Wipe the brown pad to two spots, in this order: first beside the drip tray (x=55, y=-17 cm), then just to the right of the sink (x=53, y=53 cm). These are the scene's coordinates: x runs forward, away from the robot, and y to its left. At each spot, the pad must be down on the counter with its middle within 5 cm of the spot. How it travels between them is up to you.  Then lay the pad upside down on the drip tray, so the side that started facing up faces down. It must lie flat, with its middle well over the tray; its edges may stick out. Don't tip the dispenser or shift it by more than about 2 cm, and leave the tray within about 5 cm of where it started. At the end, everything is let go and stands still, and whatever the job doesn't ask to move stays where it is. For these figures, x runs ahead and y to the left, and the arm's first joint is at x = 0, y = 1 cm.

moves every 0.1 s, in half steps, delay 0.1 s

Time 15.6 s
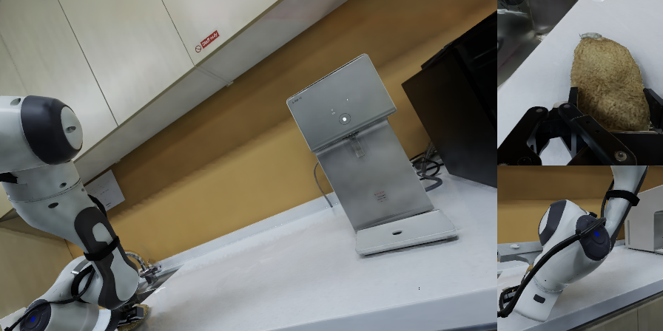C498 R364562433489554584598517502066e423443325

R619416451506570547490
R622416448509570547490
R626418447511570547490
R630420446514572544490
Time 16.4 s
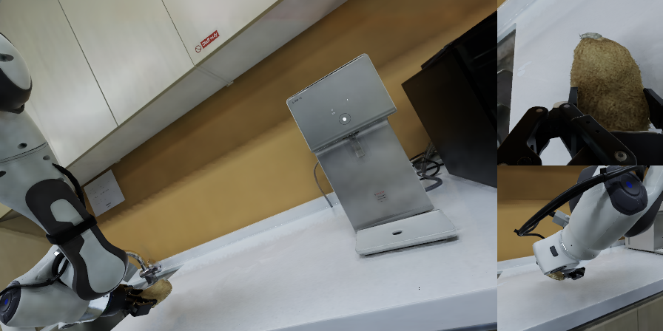C498 R391549422515554583562560449066e425429306

R636434440524574540490
R635436439527574540490
R635440439529572539490
R635442439530572538490
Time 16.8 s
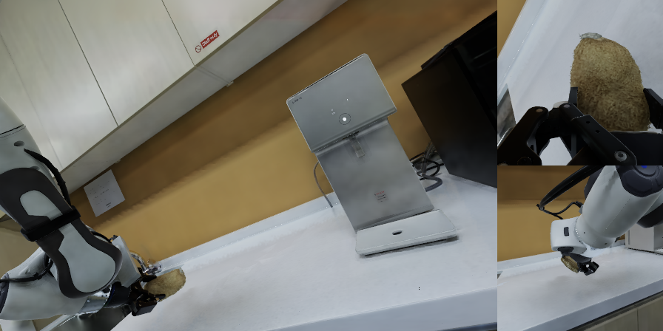C498 R406544416529553579528575439066e424425297

R638446439531572536490
R638448439533574535490
R638452436533574535490
R635454436536572535490
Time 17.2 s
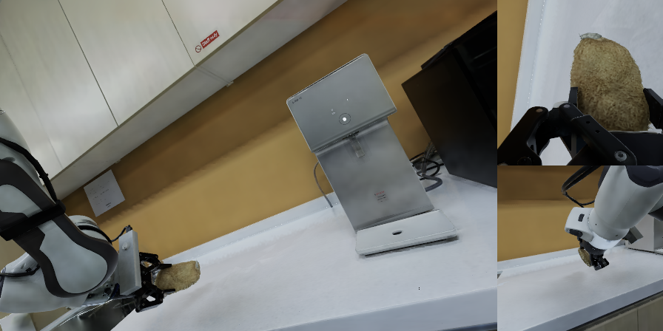C498 R421541410543553573492583445066e423423290

R635456436539572532490
R636458435540572531490
R635462433539572529490
R632464433540572528490
